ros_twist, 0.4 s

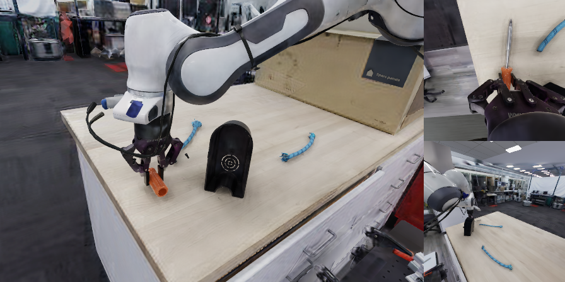R 553 355 25, -1 1 -100, -12 -99 0, 29. Camera 103 558 390, 69 -56 -47, -59 -80 9

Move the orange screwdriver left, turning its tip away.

twist: {linear: {x: -0.001, y: -0.001, z: -0.001}, angular: {x: 0.00, y: 0.00, z: 0.01}}
gripper: {position: 0.000}
